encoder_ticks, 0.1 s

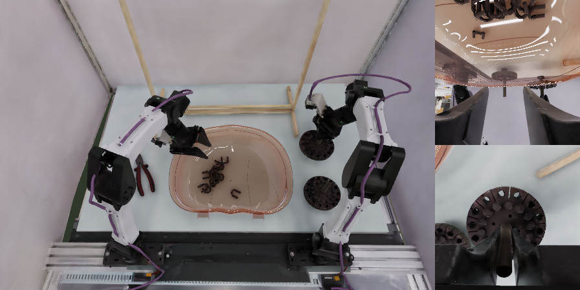R joints -14 110 99 -73 -33 -74, 383 -337 152, 22 51 -83, 89 -46 -4, 15. L joints -23 108 95 -72 24 -101, 311 70 173, -8 -40 -91, 98 -21 1, 43. Camera -160 -7 976, 52 3 -85, 1 -100 -4
1883,3304,3173,1222,1676,1202,15,1787,3282,3128,1229,2318,901,43

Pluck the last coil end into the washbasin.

1876,3331,3150,1287,1727,1232,0,1787,3282,3128,1229,2318,901,43
